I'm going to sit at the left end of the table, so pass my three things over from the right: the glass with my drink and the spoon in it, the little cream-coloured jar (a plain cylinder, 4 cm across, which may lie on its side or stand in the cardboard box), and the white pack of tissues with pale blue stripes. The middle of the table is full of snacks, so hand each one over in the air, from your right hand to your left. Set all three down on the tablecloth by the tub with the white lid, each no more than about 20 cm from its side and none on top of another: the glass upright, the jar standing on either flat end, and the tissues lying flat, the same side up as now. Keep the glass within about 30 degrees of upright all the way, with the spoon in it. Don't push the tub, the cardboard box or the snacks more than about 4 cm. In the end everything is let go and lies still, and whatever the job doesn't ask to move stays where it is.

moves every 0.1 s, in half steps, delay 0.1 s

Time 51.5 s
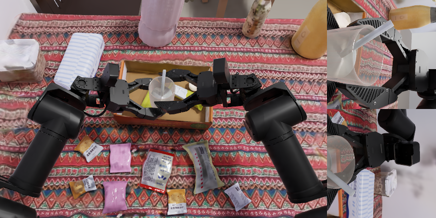C565 R495676345406534511512501599075e587661256 L505688346592538512513500401070e416663259

R500500500500500498531
R500506498498500498516
R500506498498500498505
R502506498
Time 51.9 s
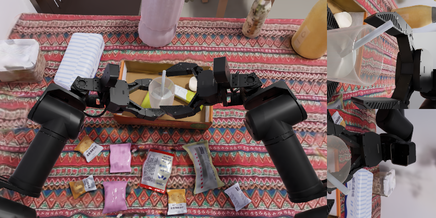C565 R494675346406533511512500599108e587661256 L505689345591539512513500401070e416663259

R500506498
hold
R518496498 L478496500
R537488495 L456494500
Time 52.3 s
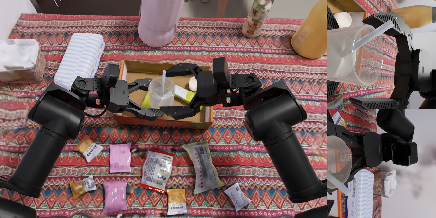C565 R495675345407534510511501599108e587661256 L505688345592539512512500401070e416663259

R552484498496508498500 L436496503500494500490
R558486501492514495500 L432496502500492500490
R552488504491522493500 L430500502498488500490
R544492508487528491500 L430500502498484500490
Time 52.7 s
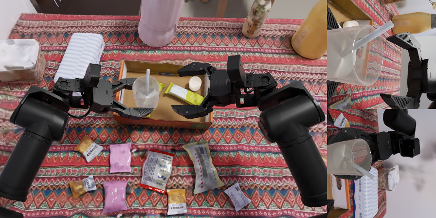C565 R504672346409537516519504598108e593660253 L492687346591539515516500401070e409663255

R532494505485526491460 L430502502500478500490
R525494508487526489460 L430504502500476500490
R521496508487528489460 L430504500500476500490
R519494508487528491465 L428504500500476500490
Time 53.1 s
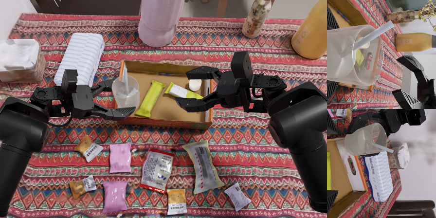C565 R511673348417547530540512591080e595660251 L478687347588538529532500405070e401663246

R513492509487526493481 L428504500500476500490
R513492511487526493490 L430504500500474500490
R511488511487526491500 L430504502500474500490
R511490511487528491500 L428504500498476502490
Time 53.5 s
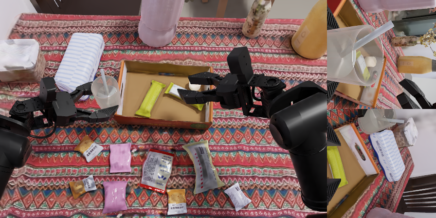C565 R516674350429558540559518579054e590661254 L463688348581538545548500412070e394663236

R507488513489526493500 L428504500498476502490
R507488513489526493500 L428502502500474500490e490504453
R511490513487528493500 L428504502500474500490e494506453
R527494514483534489500e523450542 L428506502500474500490
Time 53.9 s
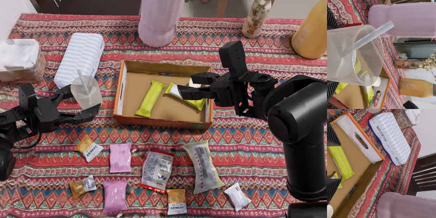C565 R516673351440565546572520566054e583660260 L448688348571539558563500423070e391663227

R531494517481538486500e504456543 L430504500500476500490
R531494517479540486500e482466543 L428504500500476500490
R531498515479542486500e479470538 L426502502500474500490
R525500514479542486500e485470533 L428502502500474500490
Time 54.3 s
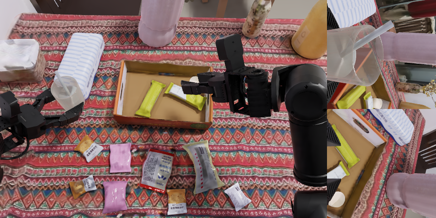C565 R521674354454573551585519549054e584654265 L434689349560539570576500435070e390664219

R521506512479540486500e494472528 L430504500500476500490
R517512509481536486500 L428504500500474500490
R513514511487532489500 L428504502500474500490
R505512510489530491500e497484514 L430502502500476500490
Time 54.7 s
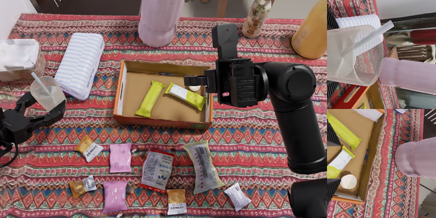C565 R526675357476582551596515522054e582650270 L419689350545539580587500451070e390664213

R499512508491528493500e501480514 L428502502500474500490
R511514511493530489500 L428502502500474500490
R507520511493530489500 L429506504500474500490
R497522512495530492500 L429508510500474500490
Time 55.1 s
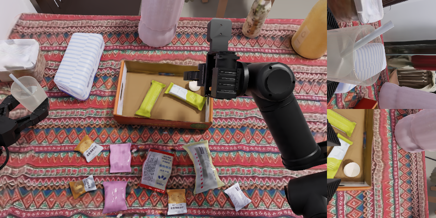C565 R528678359493587549600509498054e580648272 L404690350530539587595501467070e392666209

R497524512499530492500e509470517 L432514516500472500490
R505528512501530488500e512462521 L432518522500472500490
R505532512501530488500 L441522531500472500490
R499536512503530488500 L445528537500472500490
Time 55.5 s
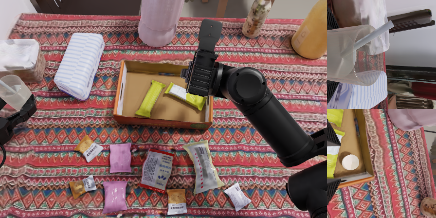C565 R528683362509587548597504475054e579644275 L390693354512539591599500487070e395668210

R493542513509530489500 L460536541500476500490
R489542513511526489500 L466540541502478500490
R488530503506514495500 L484524527502488500490
R488526503508512495500 L493528515500494500490
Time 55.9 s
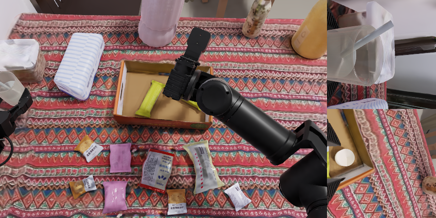C565 R528691364525583549590499456054e574642278 L382700361496539592600500504070e400672217

R489528507510514495500e472504504 L489530515500494500490
R484538501506512495500e470504503 L493536513500494500490
R492524503506510495500 L493526509500494500490
R492516503506506497500 L498520506
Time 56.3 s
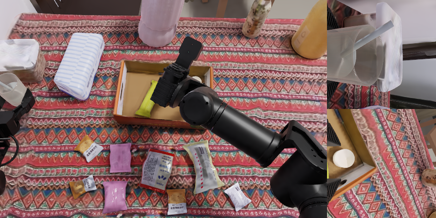C565 R527696366533579552585499447054e569643278 L380707363493539592600500508070e403673220

R492516501506506499500 L500516504
R492518499504506498500 L500516504
R490518499502504498500e486494505 L500514504
R492516499502504498500e487492507 L502514504
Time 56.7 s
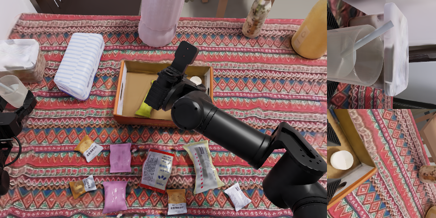C565 R526699366537576553582500443054e565644278 L379710364491539592600500509070e404674221

R494510503504504496500 L502514502
R492508503504502498500 L502512502
R494506499 L502506502
R498504498 L502500504
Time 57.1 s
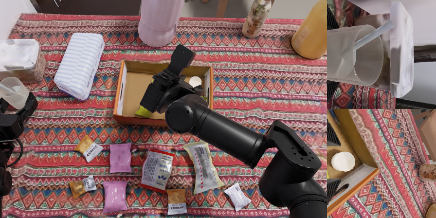C565 R525700367539574554581500441054e563643279 L379713364491539592600500509070e404674222

R498504498 L502498504
R498504498 L502498502
R498504498 L502498502
L502498502
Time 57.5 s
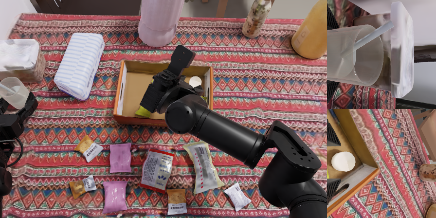C565 R525701367539574554581500441054e563644278 L379713364491539592600500509070e405674222

hold
hold
hold
R505514510 L502500500500500500538
R512528521 L502500500500500500538
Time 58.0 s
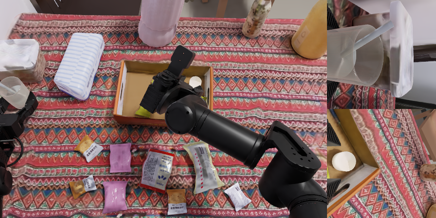C565 R525702368538574555581501442054e562644278 L379713364492539592600500509072e405674221

R522540528 L501494484500500500535
R524544530 L503494464498500500519
R524540526 L500486448498498502506
R520538522 L501478444
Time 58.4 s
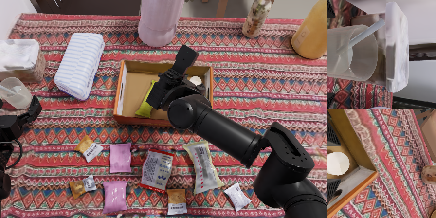C565 R529709373539574555581501442054e560644278 L380710361492538592600500509108e404674218

R511522511 L502466448
R504508502 L500458454
L499448466
L498450476
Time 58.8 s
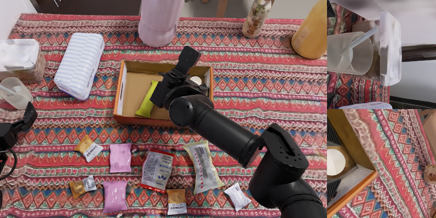C565 R531713376539574554581500441054e557644278 L381700351491538592600500509108e402673207

L497458484
L497470486
Re503488506 L499478488
Re503486508 L499482488
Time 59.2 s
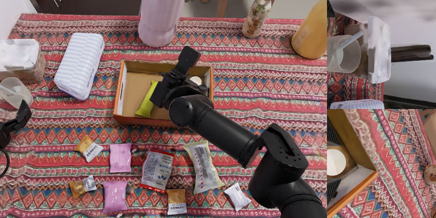C565 R530713375539575554581500441054e557644278 L381692349491538592600501509108e401672205

R506492504 L497486490
R504496502 L497490492
L499492492
L499492492
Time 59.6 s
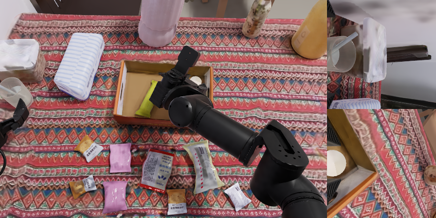C565 R530712376539574554581500442054e558643279 L381688348491538592600501509108e400672204

L497492492
L497494494
L499500494
L498506496
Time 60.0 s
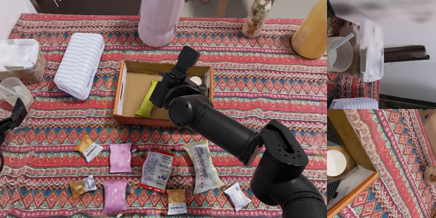C565 R530712376539574554581500442054e558643279 L381686348491537592600501509108e400671204

L498508496
L498508496
L498508496
L498506496
L498504498
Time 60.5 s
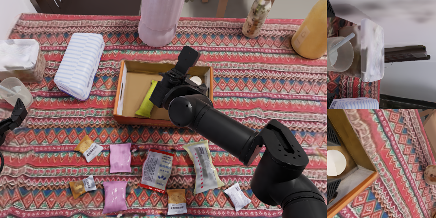C565 R530712376539574554581500442054e558642279 L381686347491538592600501509108e400671203

hold
hold
hold
R500500500502500500460
R500500500502500500460
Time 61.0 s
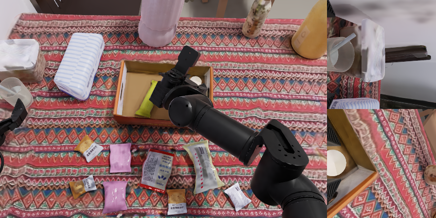C565 R530712376539574554581500441049e558642279 L381686347491538592600501509108e400671203

R500502498500500500460
R500502498500500500460
R500502498500500500460
R500502498500500500460
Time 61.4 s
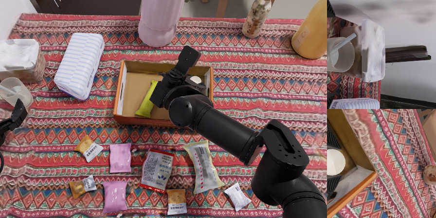C565 R530712376539574555581501441041e558642279 L381687347491538592600501509108e399671203

R498470498502498500490 L514484499497506490462
R496438496504496502490 L528466498494510479462
R490430497514484505490 L536440503496512478466
R486436497523474510490 L540434503496512474481
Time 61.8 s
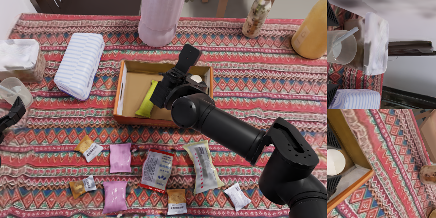C565 R530705374537573558583502444041e564642279 L385684346499543590599491505082e398670206

R487456487523470510490 L542432504494512471495
R488470481521470508490 L540432503494512473500
R486472481521470508490 L540434503494514473500
R488472481521472508490 L542440504494514471500
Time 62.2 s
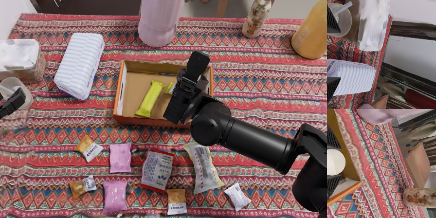C565 R526695373518563575592516465041e581642275 L396673345518547586595470496070e396670215

R488472481521472508490 L544444504493512469500
R486474481521472508490 L548448502493512469500
R488474479521472508490 L554452505493514467500e485480539
R488474479521472508490 L558456505493514465500e474474520
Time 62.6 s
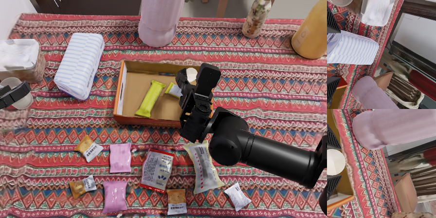C565 R523689370497550587596526488041e594642269 L407663345538546580585449489070e397668227

R488476479521472508490 L556480501489514469500
R486476477519472508490 L564484499489514467500
R488478477519472508490 L566486500491514467500e480484498
R488474479521472508490e533508463 L566492500491514469500e473480490
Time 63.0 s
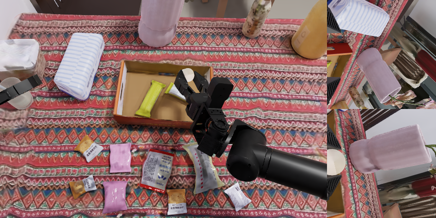C565 R519683366475535590594532514041e603641263 L419656344557539573569429485070e394665231

R488478479521474508490e527510464 L569510494486516473500
R488476479521474510490 L573514496488516471500
R488476481521474508490 L570508500490514471500
R490480481521474508490 L572504498491514469500e502500504
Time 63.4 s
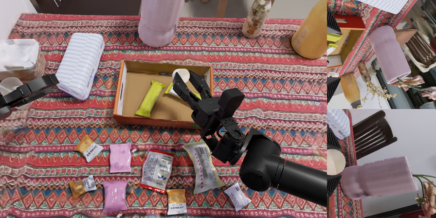C565 R514676361454517587586533539041e608642256 L433657343571531563550415485070e392664231

R488480479521474508490 L572506498490514471500e502500504
R490482479521474508490 L573516494488514473500
R488480479521472508490 L575512496490514471500
R488480481522474506490 L572506498491514469500
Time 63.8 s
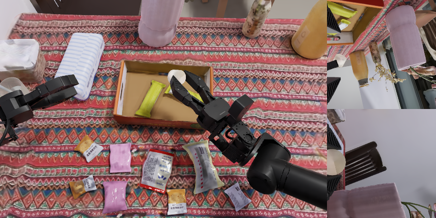C565 R511671356436500577573530561041e610643254 L447658343582518554529405487070e395665232

R485478483521474508490 L572504498491514469500
R482476480521472508490 L573504496490516471500e522510520
R483476483521474508490 L573502496493516469500e522508522
R485472485523474510490e473526506 L572506498492514471500
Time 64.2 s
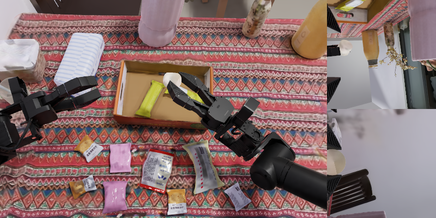C565 R507666351421485560556522579041e608646254 L462659342590502544506401492070e401668236

R483472485521474510490e467528507 L575510496490514471500
R485474487519476510490 L571506496490514471500
R492480495513486507490 L544502500493508483500
R492484495512488505490 L538500501495508486500
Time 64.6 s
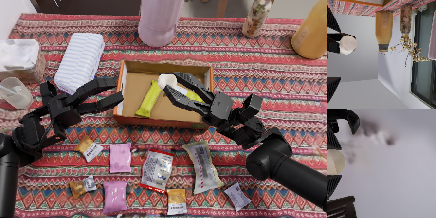C565 R504662347413473541539513591041e602650256 L475661341592487536487401499070e408671241

R491482491514486505490 L538498499497508484500e512498519
R490480495512488505490 L544502498495508486500e511498517
R492482497510490505490 L532504499497506490500
R494482498510492505490 L526500500497506490500
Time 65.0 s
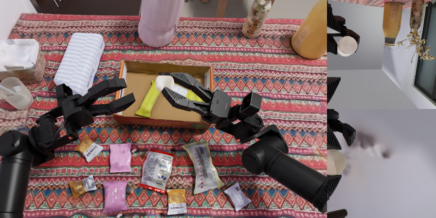C565 R502660344410468530529507595041e598652258 L482661340592479532476403503070e411671244

R494484499508494505490 L524500500497504492500
R494486499506494502490 L520496500499504492500
R496486500506494502490 L518496500499504492500e499494510
R496484502506494502490 L518498500499504494500e497492510
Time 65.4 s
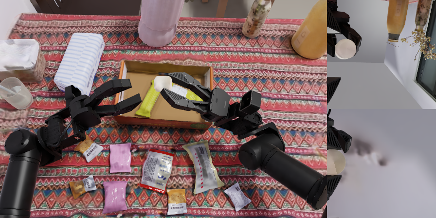C565 R501658343409465524524503597041e595653259 L485661340591473530470405505070e414671246

R494486501506494502490 L518502500498504496500
R496486502506496502490 L516500499
R498490502 L512498499
R500490502 L506496501
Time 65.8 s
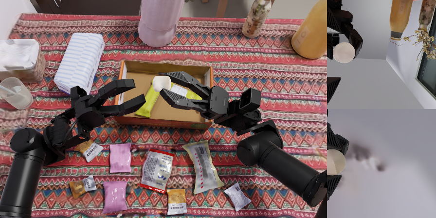C565 R500657343409463519520500598041e593653261 L488662340591471529468406507070e414671247

R500492504 L506498501
R500492504 L506498501
R500492502 L506496501
R500492502 L504496500
R500494502
R500496502
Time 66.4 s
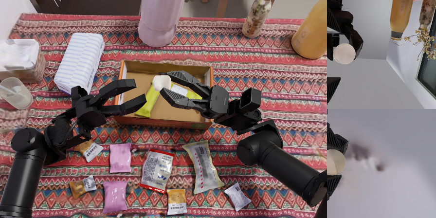C565 R500657343409463519520500598041e593653261 L488662340591471529468406507070e414671247

hold
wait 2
L516496503
L531490509500500498500
L537488509
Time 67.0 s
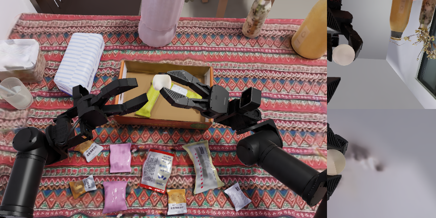C565 R500656343409463519520500598041e592653261 L490661341591471529468406507070e415671248

L531490509
L525492508
L522492506
L518494505
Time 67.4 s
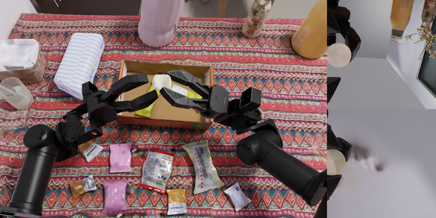C565 R500656343409463519520500598041e592653261 L497659343591470529467406507070e419671249

L514494505e497494510
L514496505e495494510
L512496501
L512496503
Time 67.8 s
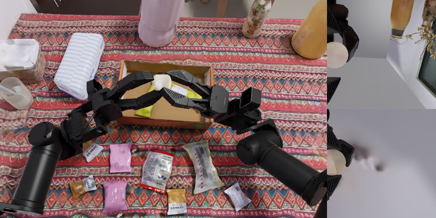C565 R500656343409463519520500598041e592653261 L500658344591470529467406507070e419671250

L510498503
L506500501500502500460
L500502500500502500460
L498502502500500500460
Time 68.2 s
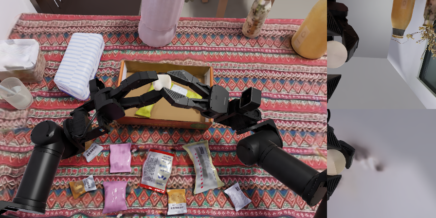C565 R500656343409463519521500598041e592653261 L501657344591470528467406507053e420671251

L498502502500500500460
L498500500500500500460
L498500502500498500460
L498500500500500500460
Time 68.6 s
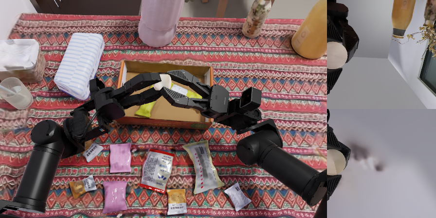C565 R500656343409463519521500598041e592653261 L501657344591470528467406507041e420670251

hold
hold
hold
hold
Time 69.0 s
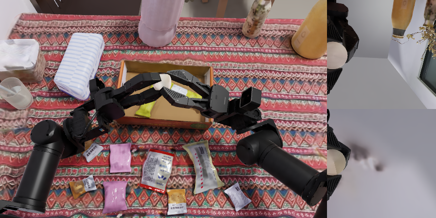C565 R500656343409463519521500598041e592653261 L501657344591470528467406507041e420670251

R500500500500500500530
R500500500500500500530
R500500500500500500527
R500500500500500500512
hold
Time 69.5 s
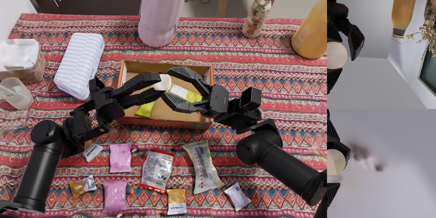C565 R500656343409463519521500598068e592653261 L501657344591470528467406507041e420670251

hold
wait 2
R510504497 L480508494
R523510494 L461514489
R539512493 L443524489499496510490
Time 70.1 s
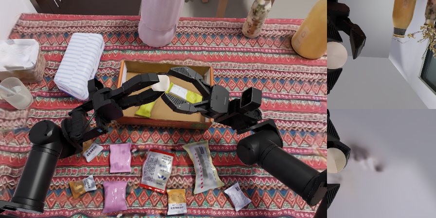C565 R501656342409462518520499598070e593653261 L499658343591469527467406507041e418670251

R547508494 L439528489498496518490
R547490496 L437526491500496524490
R541474495 L437524491501496530490
R530452497 L436524493501496534490
